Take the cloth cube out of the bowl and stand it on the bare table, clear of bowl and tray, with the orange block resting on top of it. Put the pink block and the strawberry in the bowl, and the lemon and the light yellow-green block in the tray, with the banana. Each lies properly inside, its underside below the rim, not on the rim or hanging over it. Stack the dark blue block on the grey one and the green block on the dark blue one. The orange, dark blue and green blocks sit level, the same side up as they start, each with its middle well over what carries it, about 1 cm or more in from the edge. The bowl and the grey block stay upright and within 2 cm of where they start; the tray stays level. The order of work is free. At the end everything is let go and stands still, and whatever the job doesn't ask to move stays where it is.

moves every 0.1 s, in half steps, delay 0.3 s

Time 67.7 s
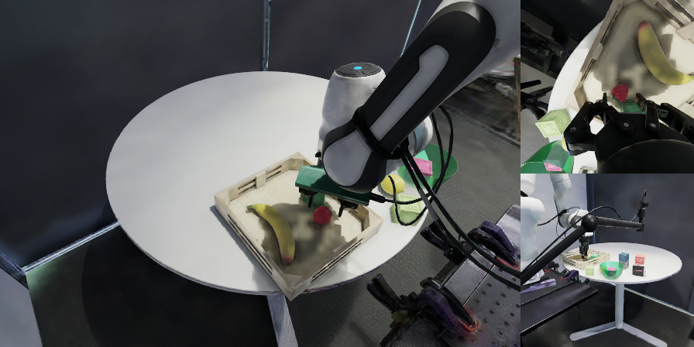C545 R539639361500600498408501540069e584482310

R494502509505502505500
R493500507505502505500
R495500507
R499500504
hold
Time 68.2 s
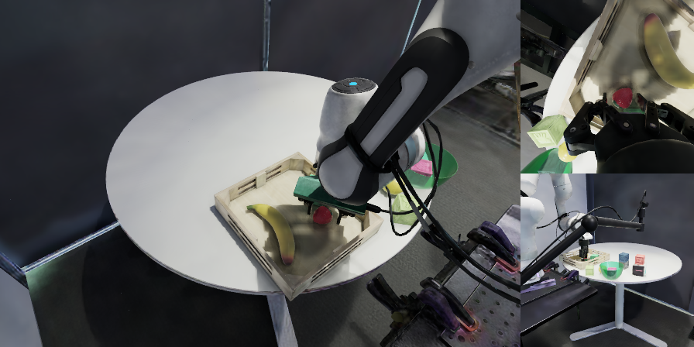C545 R539645361501600499409501541069e580486313

R504502499
R505502497
R505500497
R504500497
hold
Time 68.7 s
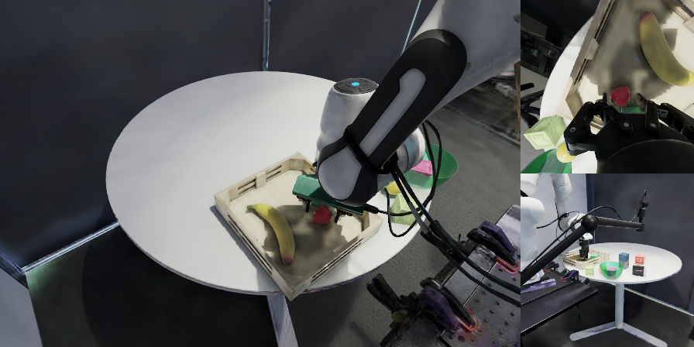C545 R538645362499600500409499542069e580486313

hold
hold
hold
R500498500500500500460
R500498500500500500460
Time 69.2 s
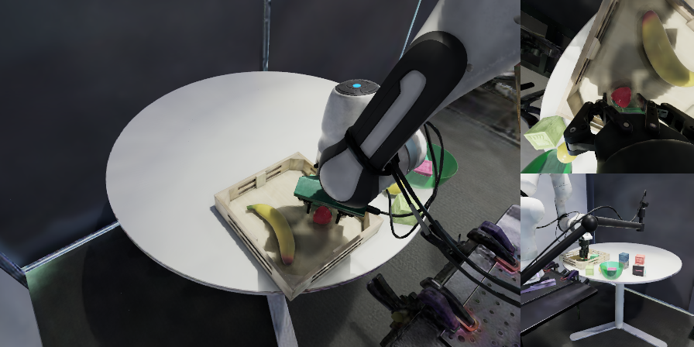C545 R538646361499600500409499542069e580486313

R500498500500500500460
R500498500500500500460
R500496500500500500460
R500498500500500500460
R502460498500500500460
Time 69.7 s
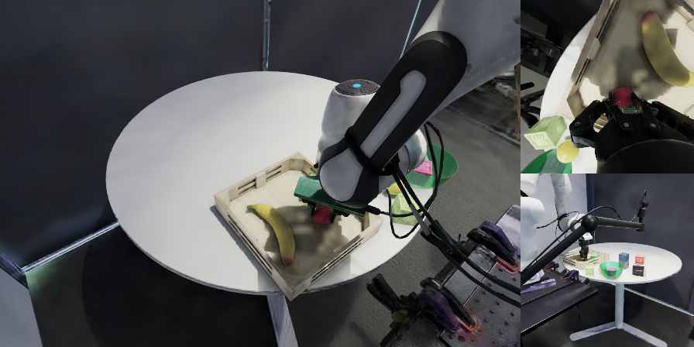C545 R538646361499600501409499542044e580486313

R504424497500500500460
R505388495
R508364490
R511390485
R513428483
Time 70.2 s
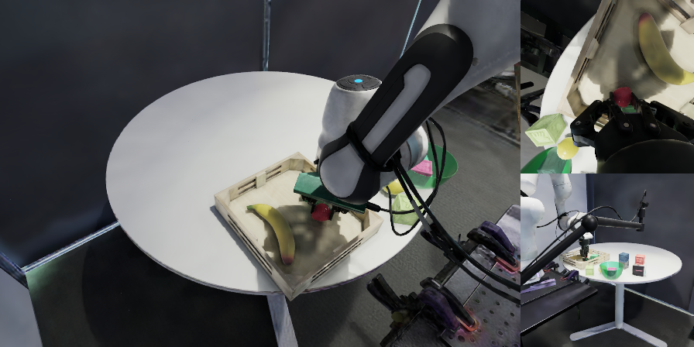C545 R538642362498600501409498541042e582484311

R517464484497502495490
R518488488498502492490
R515496493498502492490
R511496496499504494490
R505496497
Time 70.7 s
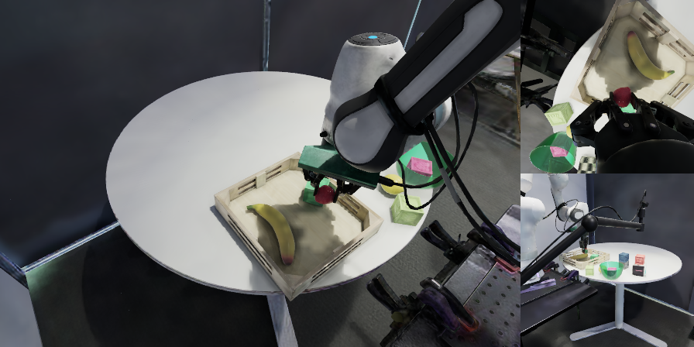C545 R537627362497600501408497540042e591475305

R502494500
R500494500
R498494500
R498496502
hold
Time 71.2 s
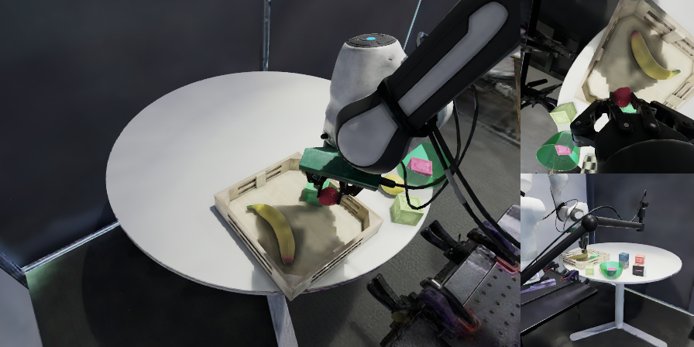C545 R539627361499600500409499541042e591475304

hold
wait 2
R527496511
R555490522
R575486530500498500490
R590480533
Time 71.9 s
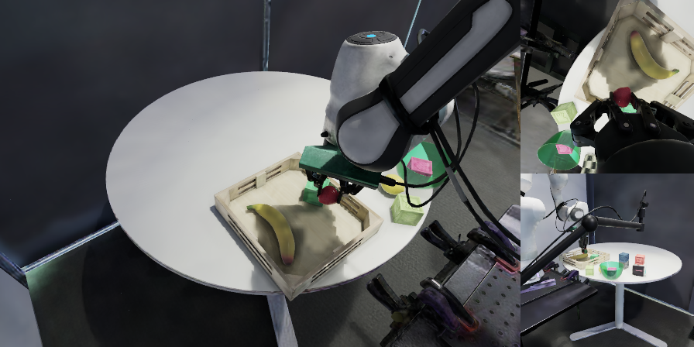C545 R539627361499600500409499542042e592474304

R594478532500494502490
R591478529500494502490
R591478527500492502490
R589478527500492502490
R587480527501494504490
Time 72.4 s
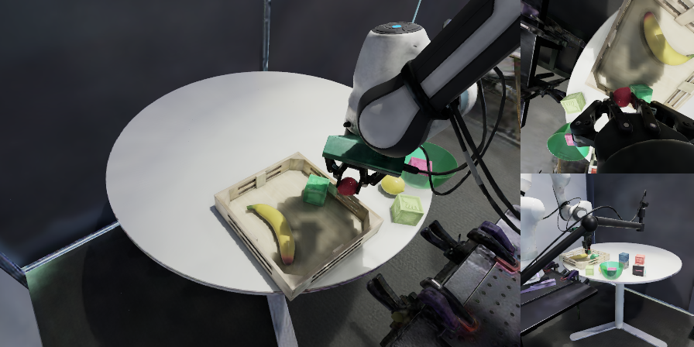C545 R552625367501600500410501543042e597472305

R587480529501494504490
R588480531501494504490
R586480530501494504490
R588480531500494502490
R588482531500494502490
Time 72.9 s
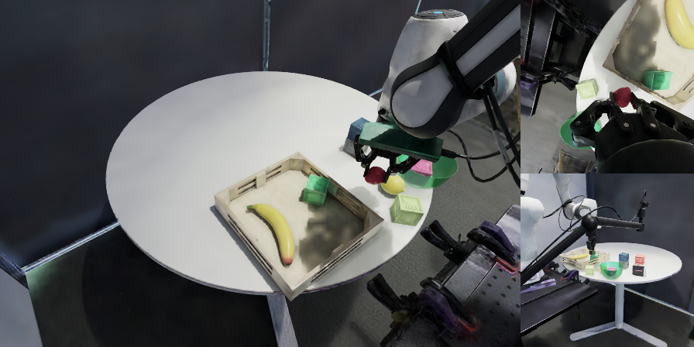C545 R569622373501600500409501542042e605470306

R586482530500494502490
R586484532501494504490
R588484533501494504490
R586486534502494502490
R587492536502494502490
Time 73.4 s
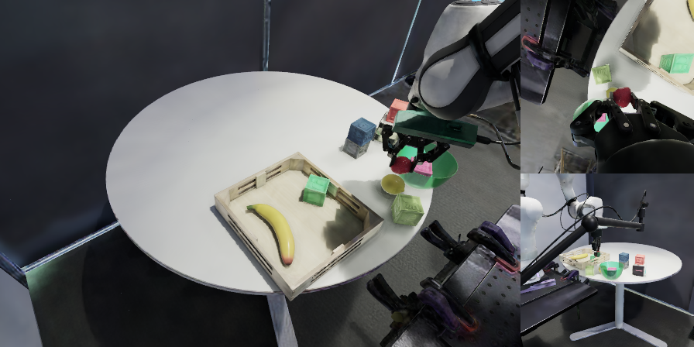C545 R586620379501600499409501541042e612468306

R586498540502494502490
R582502541500492502490
R558526533500494502490
R534544526
R513556524
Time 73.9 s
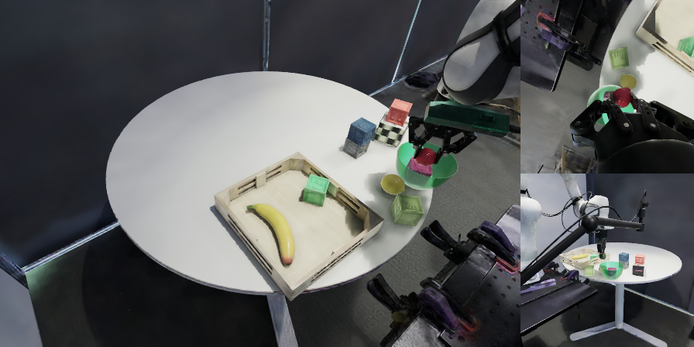C545 R602618385500600500408501540042e616467308

R503560524
R502558528505496497490
R504544528506496499490
R505536525506498499490
R507530525506498499490
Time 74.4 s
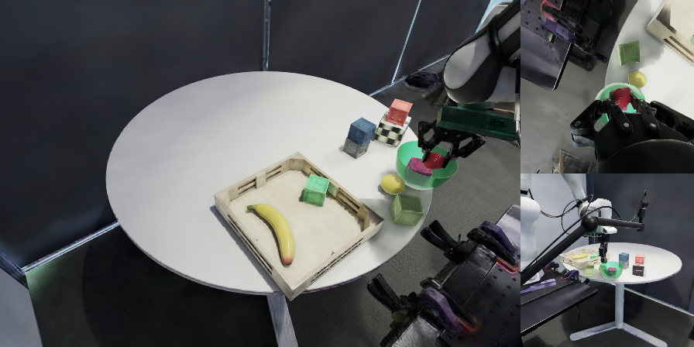C545 R607623385499600498408500539042e615469312

R507530523506498499490
R504530522506498501490
R504532520506498501490
R504532520506496499490
R506526519506496499490
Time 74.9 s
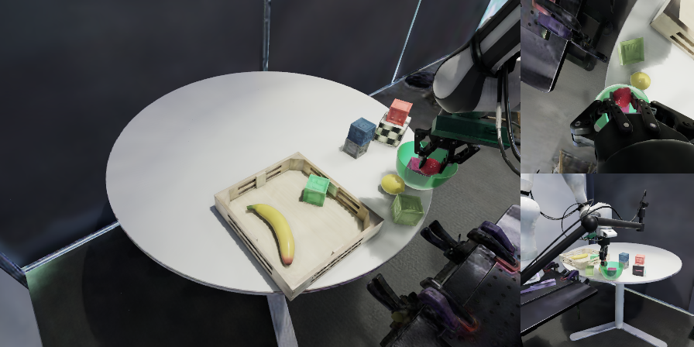C545 R608628385499600497408500539042e611472316

R504522522506498499490
R504516522506498499490
R502514522506498501490
R502514522506498501490
R502514522506498501490
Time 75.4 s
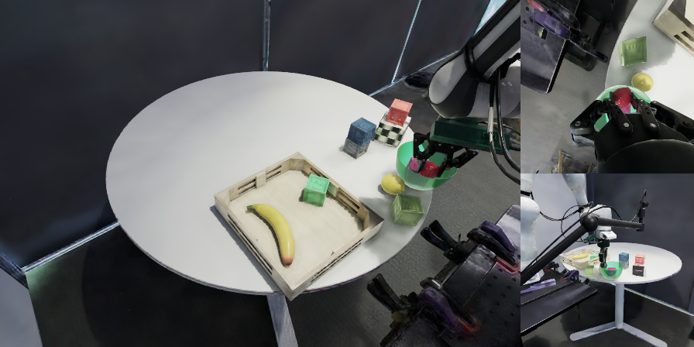C545 R608630385499600498408500539042e610473318

R505514517
R504510511
R501506506
hold
hold
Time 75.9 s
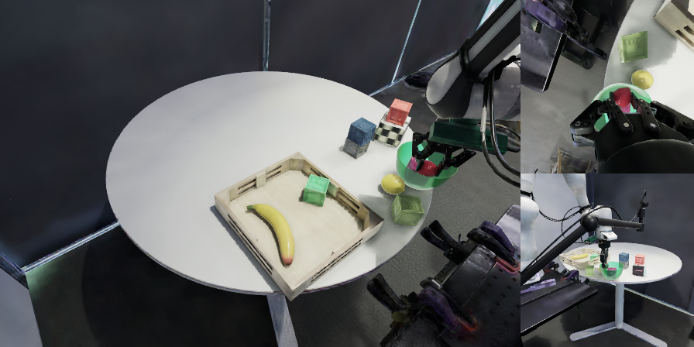C545 R608632387499600500408499539042e609474319

R498496500
R500496498
R500496498
R500496498
R500496498
R500496498
R500496498
R500496498
R500498498500500500515
R500498498500500500515
R497464495500498500515
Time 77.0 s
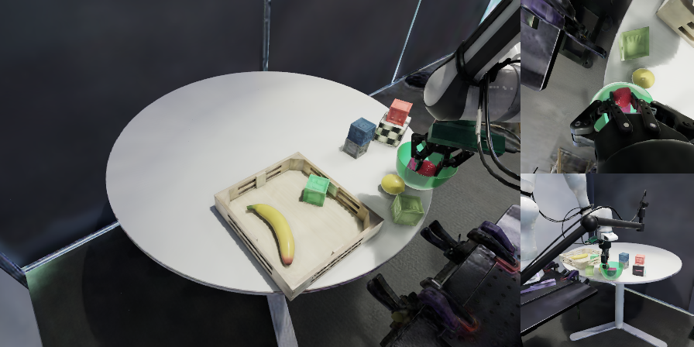C545 R608633388499600500408499538042e609475320

R494430491500496500509
R463434448498490500500
R431448400496484501500
R410492365496480501500
R405528352496478501500
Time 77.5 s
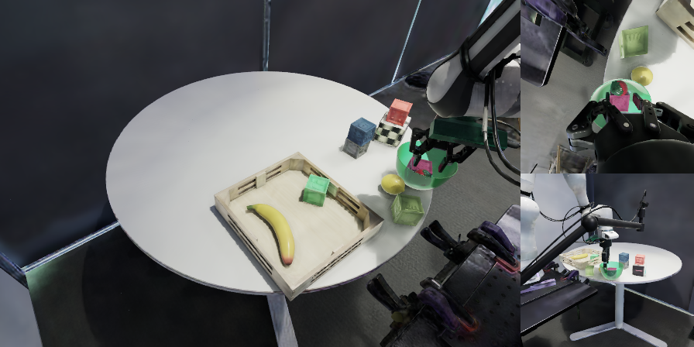C545 R608629389500600502407500536057e610473318

R430552386498480500517
R455564419500486498517
R484550460502492498515
R502536487501494496505
R511522502
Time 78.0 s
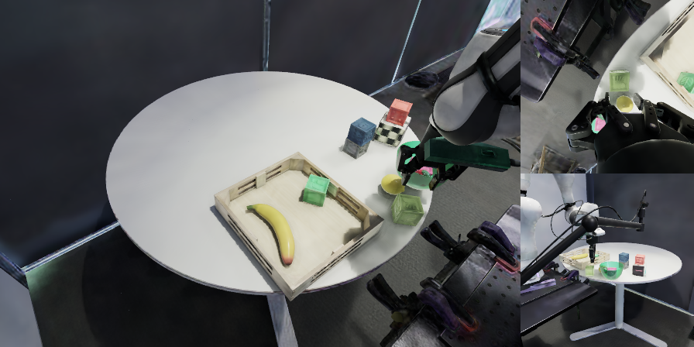C545 R592629369498600500403498523064e611469308

R509514506
R505510505
R503510505
R503510504
R500508502
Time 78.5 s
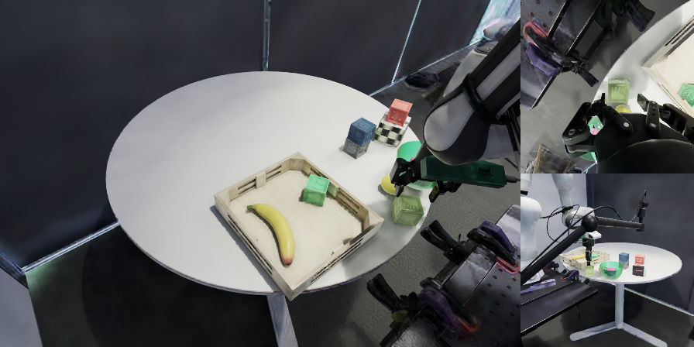C545 R591633365499600500402499520074e607471310

R500506502
R498502502
hold
hold
hold
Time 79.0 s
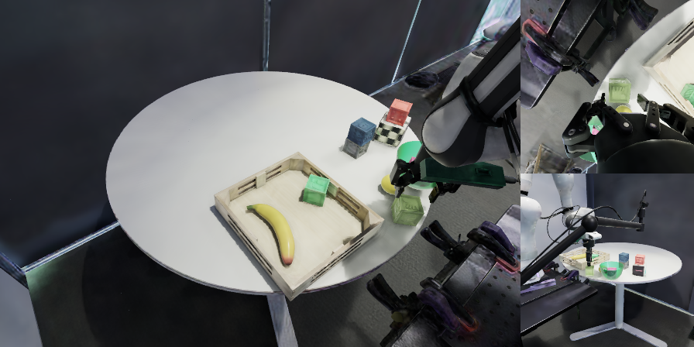C545 R592634365500600500402500520074e606471311

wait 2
R500524500
R498552500
R502564498
R507570496
R508552498
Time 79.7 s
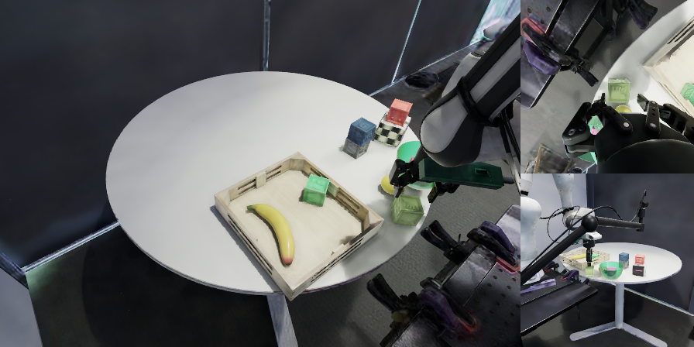C545 R591635366499600500402499520074e606472313

R504532501
R501514504
R497504505
R496500503
hold
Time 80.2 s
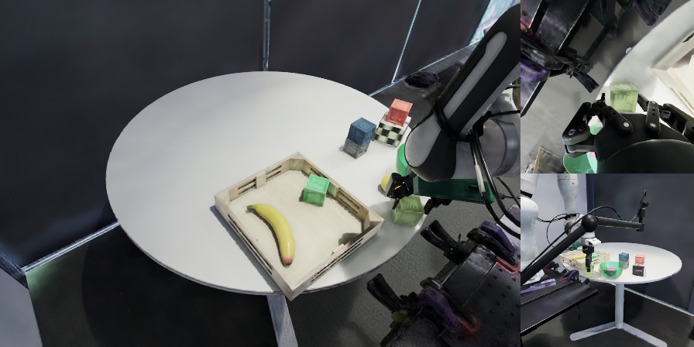C545 R592644364500600500402500520074e602478321

hold
hold
hold
R502500500500500500460
R502502500500500500460
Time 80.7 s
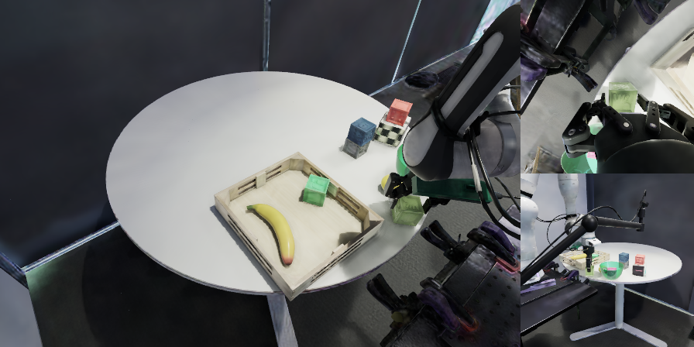C545 R591644365500600500402500520074e602478322

R502500500500500500460
R502500500500500500460
R501464496500500500460
R503426493500500500460
R503392493498500500460
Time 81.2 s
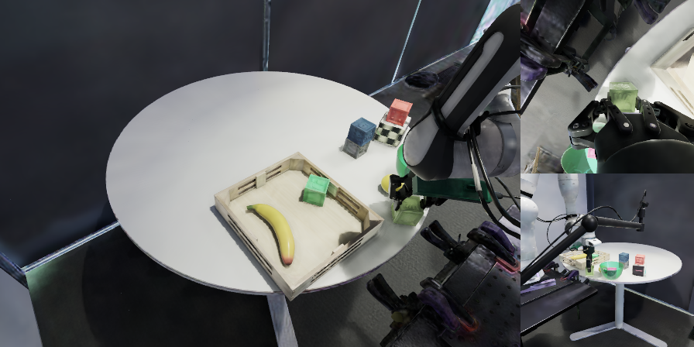C545 R592644365499600500402499520050e602477321

R495366483496502503460
R488388472497504505490
R488424462495504507490
R494458458495504505490
R499482465495504503490
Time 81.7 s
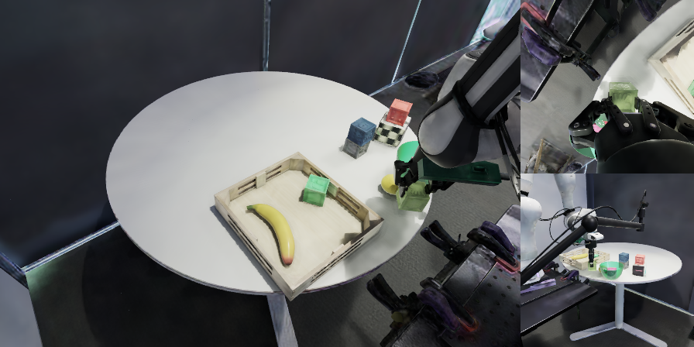C545 R593633369502600502402502518048e605472312

R501490475494504501490
R500492480496504501490
R499490486
R498490490
R499492494
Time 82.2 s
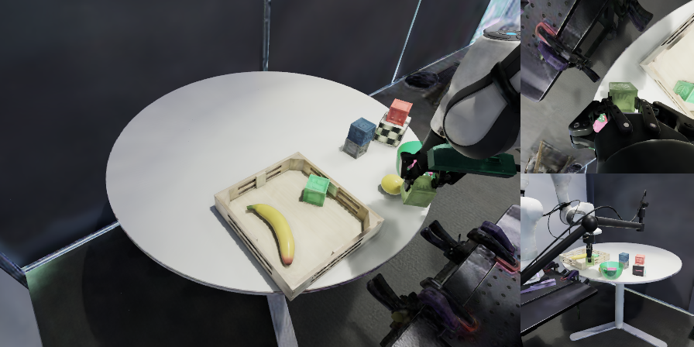C545 R592627366500600501402499519048e613467305

R500494498
hold
hold
hold
R500504502
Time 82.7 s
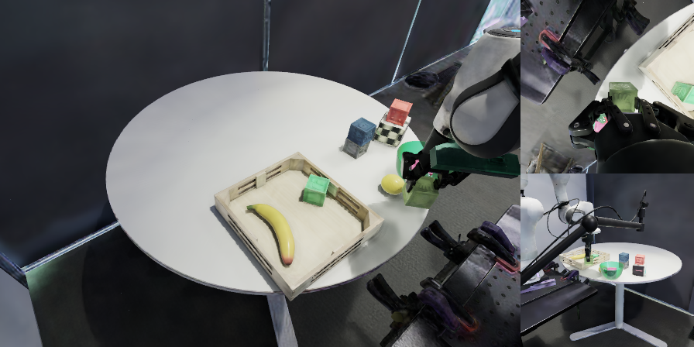C545 R592625364499600500402499520048e615466303

R500504502
R500504502
R500504502
R500504502
R500504502
R475488499
R450474494
R424460489
R435460493
R431456491
R427454490
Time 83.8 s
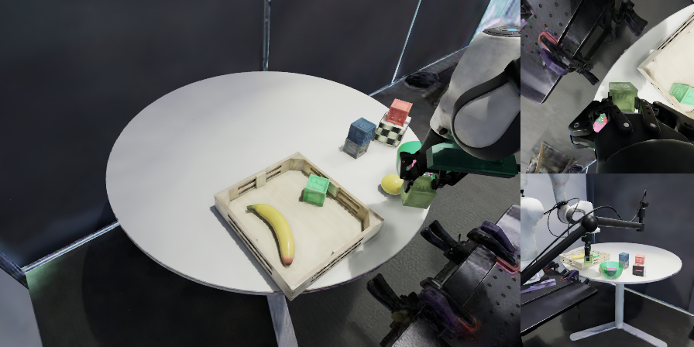C545 R590625364500600500402500520048e615466303

R416452486
R433462489
R428466488
R426468488
R414468487
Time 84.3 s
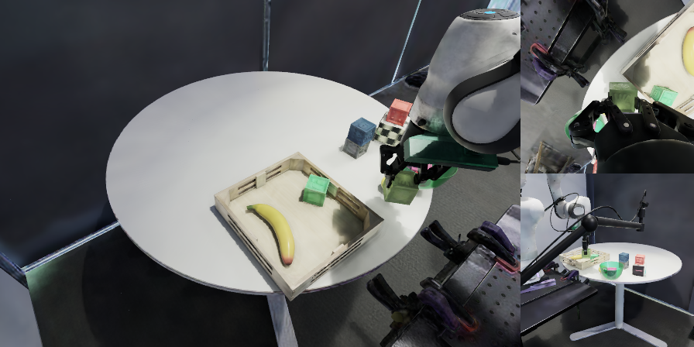C545 R575618361499600501402499520048e618465299

R431474489
R427488490
R423504493
R411516491
R425520495
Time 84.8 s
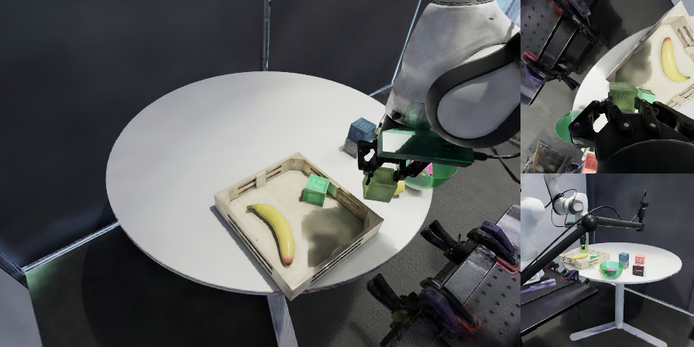C545 R562613359499600501402499520048e616465297

R444550497
R461576500
R468596504
R475604507
R482602510
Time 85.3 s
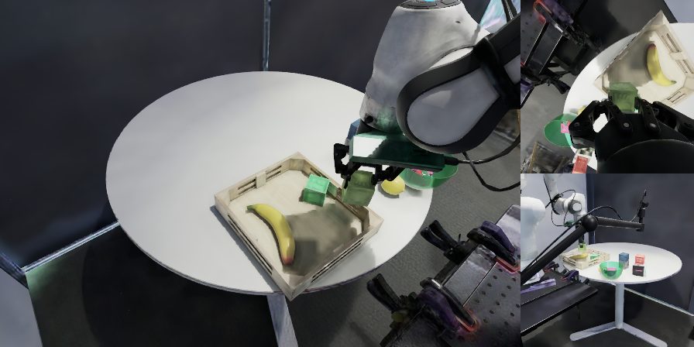C545 R551615356498600501402498520048e609467298

R486590513
R489574516
R491560516
R491540514
R492534510
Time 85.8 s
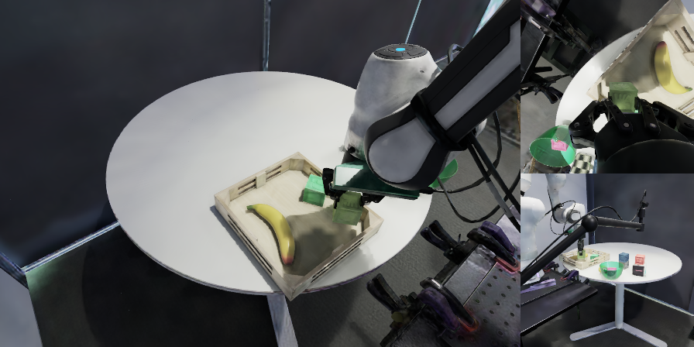C545 R548630355500600500402500521048e595473303

R491528508
R493528505
R495530503
R495532503
R496532503
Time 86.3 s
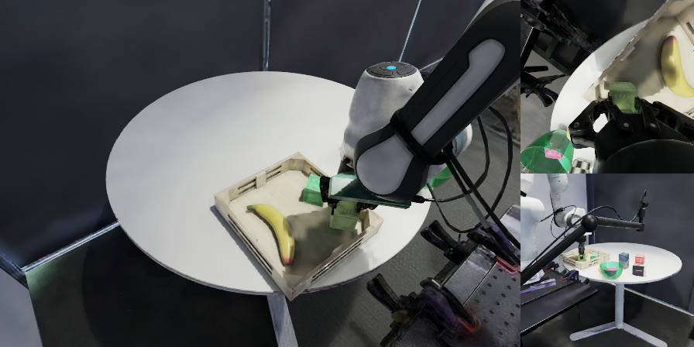C545 R548636356500600500402500521048e590477307

R495528505
R495522505
R493516507
R493512507
R493510505
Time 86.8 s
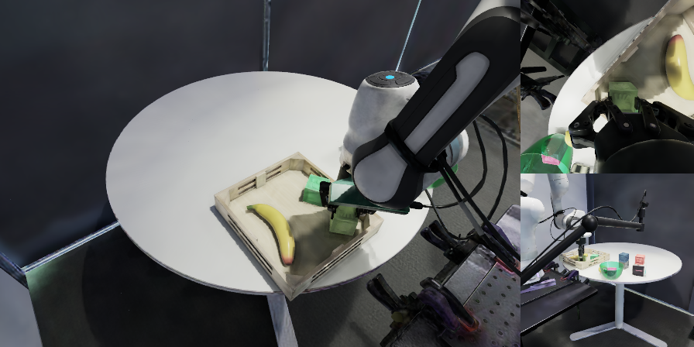C545 R549640355500600500402500521048e588479308

R493510505
R495510505
R496508503
R498506502
hold
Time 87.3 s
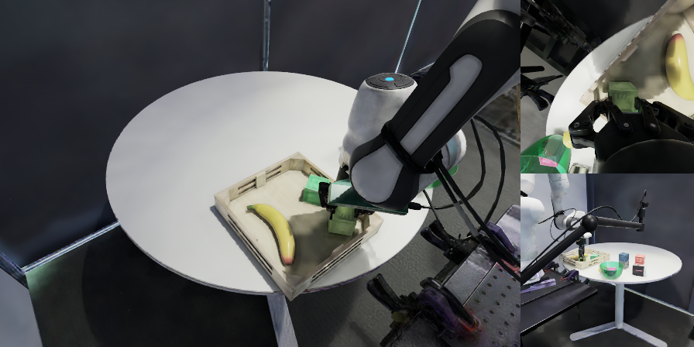C545 R548640356499600500402499521048e587479309

hold
hold
hold
hold
hold
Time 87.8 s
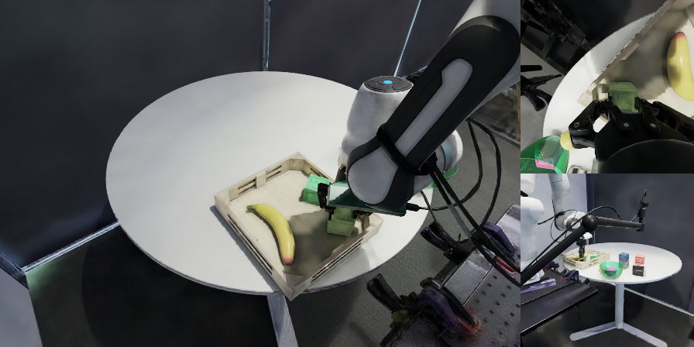C545 R548642356499600500402499520048e586480310

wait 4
R502498498500500500522
R502500498500500500522
R500462502500502500522
R499426504500504500515
R480398541498512498506
R463382571498520498500
R445408603498526498500
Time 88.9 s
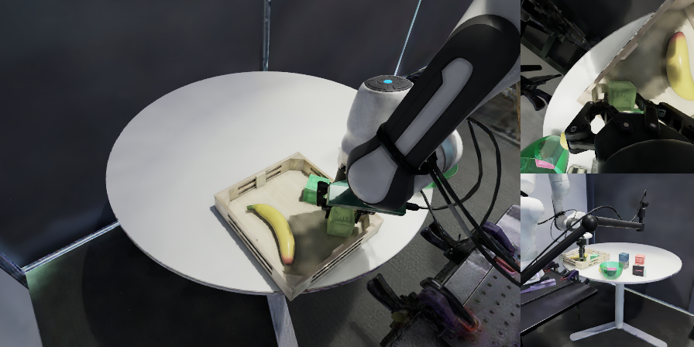C545 R547641357499600501402499520067e587480310

R439446624497530496500
R455504601499526494500
R472554573498522492500
R487566539498516490500
R495558515496510491500
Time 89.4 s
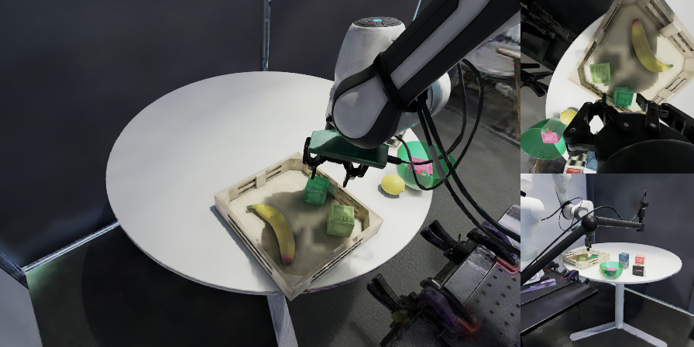C545 R538623372495600501405495532070e592476307

R493536507497508495500
R493516504497506496500
R495506503500506498500
R496504501
R500506500
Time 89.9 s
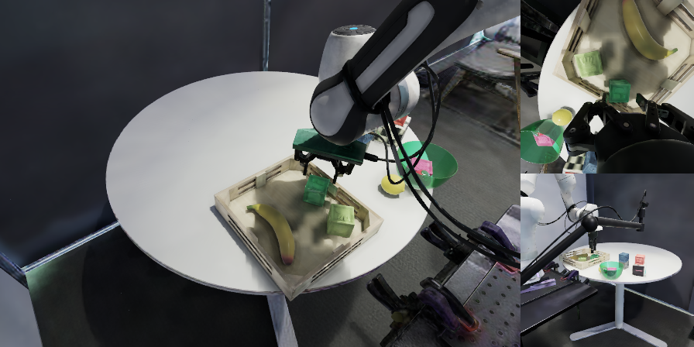C545 R537630379498600501407498538070e585482312

R502506498
R502506498
R502504500
hold
hold
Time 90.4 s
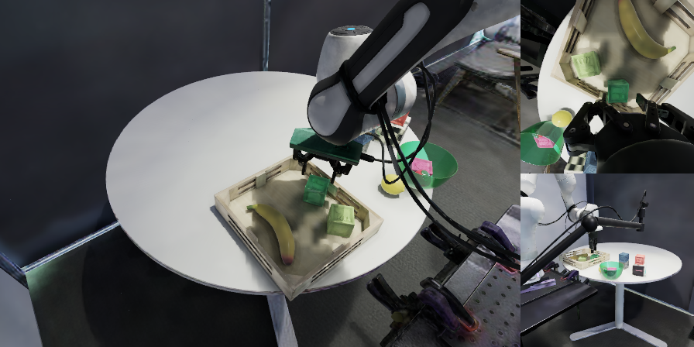C545 R536631379498600501408498540070e585482312

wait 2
R500524500
R498550502500498498500
R502562500
R502566502
R501548506
R498528509
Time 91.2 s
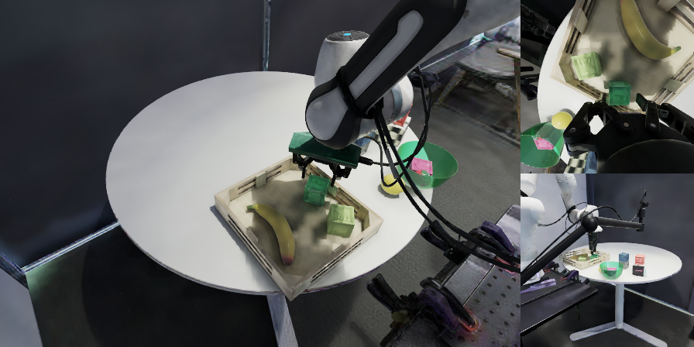C545 R536634378500600499408501540070e583484313

R494510509503500505500
R492502510504500507500
R495500505501500506500
hold
hold
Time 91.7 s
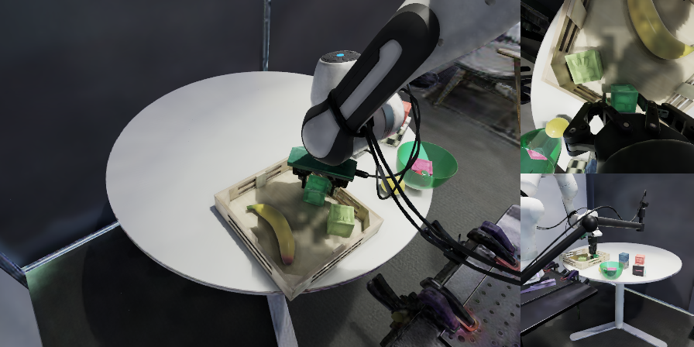C545 R537641378502600500408502540070e580488316

hold
hold
hold
hold
hold
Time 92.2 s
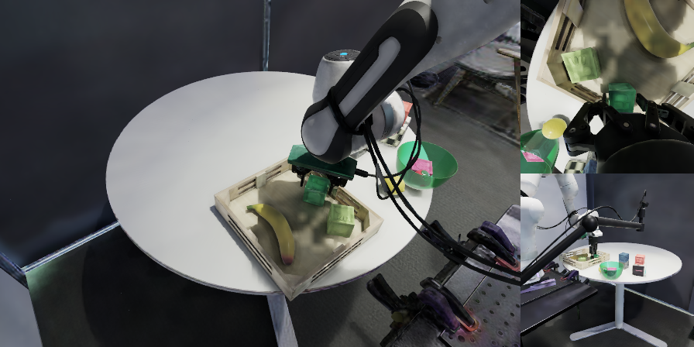C545 R536641379499600500408499540070e580488316

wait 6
R500498500500500500460
R500498500500500500460
R500498500500500500460
R500498500500500500460
R492464489500500500460
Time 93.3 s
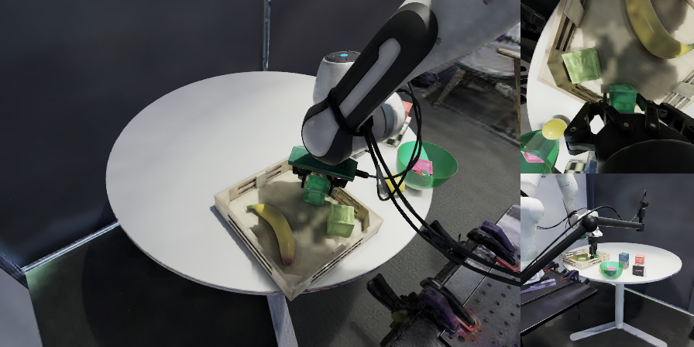C545 R536641379500600500408500539062e580488316

R482430479500500500460
R472398471500500500460
R472374463
R485398466
R503430475
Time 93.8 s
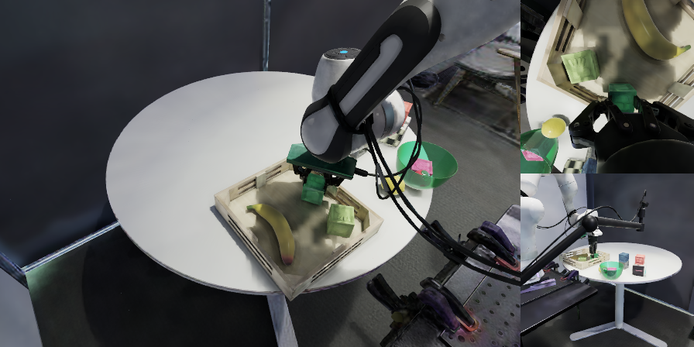C545 R535640379499600500408499539048e580488316

R517466484499502494490
R523486493498504492490
R522494496498504492490
R516492497498504492490
R510490498
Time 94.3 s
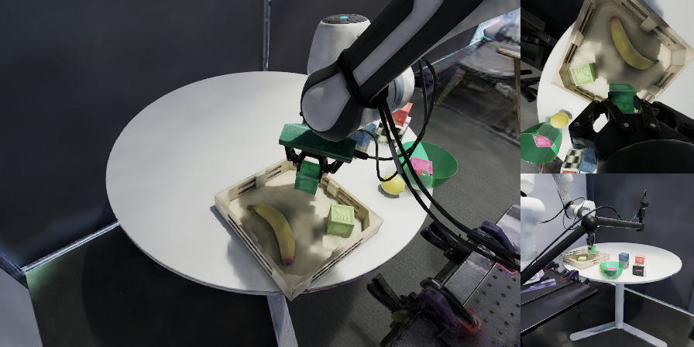C545 R529625375496600501408496538048e586480309

R504490497
R500490498
R498494498
hold
hold
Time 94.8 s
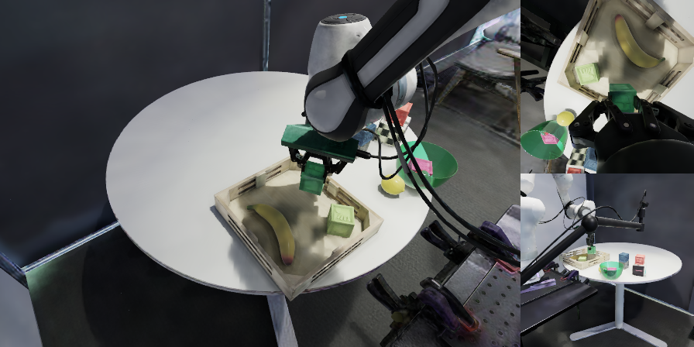C545 R532624374500600500408500539048e586479308

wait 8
R506462511500506500490
R514422518500512500490
R531394541500518502490
R542380557500522502490
R552398565501522504490
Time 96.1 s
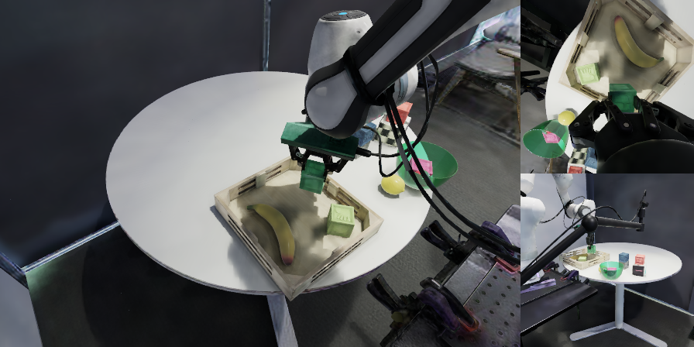C545 R532623375500600500409500541048e588478307

R554422567500520502490
R551446563498518502490
R550464565500516500490
R549474570500516500490
R547478570500514500490
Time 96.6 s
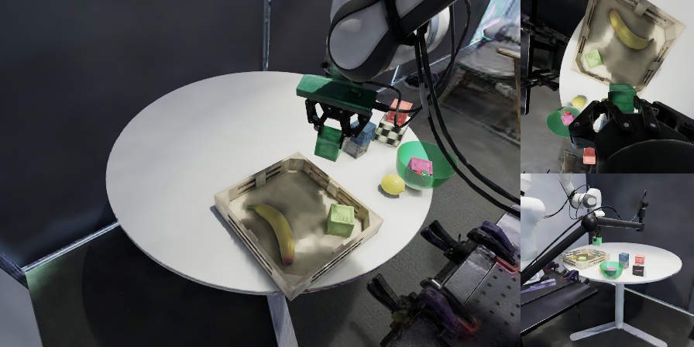C545 R541605386500600500415499552048e598472306

R548484576500514500490
R549490580500514500490
R547496580500512500490
R546506585500512500490
R544512587498512502490
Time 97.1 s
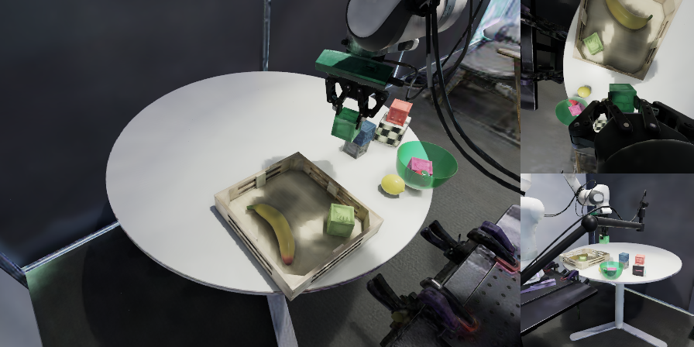C545 R552600397500600500421500561048e601472308

R541516584498512502490
R540524586498512502490
R538528588498512502490
R536532589498510502490
R520528567498506502490
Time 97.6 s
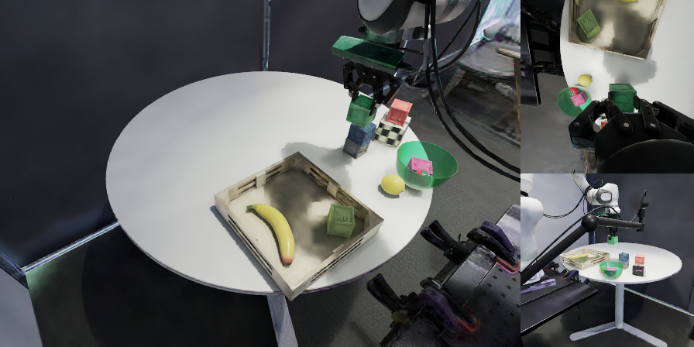C545 R564600410501600501428500569048e601474313

R512536559498506502490
R506540550499504504490
R504542548499504504490
R503540546499504504490
R500536543
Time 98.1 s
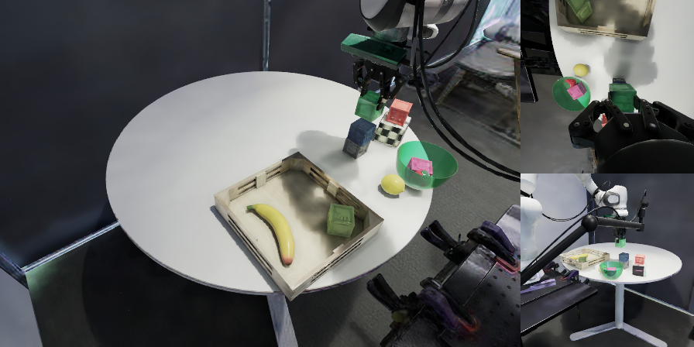C545 R573604421501600501434500575048e598479320

R495526534
R488526523
R485526515
R482528512501498506490
R484530511501498506490
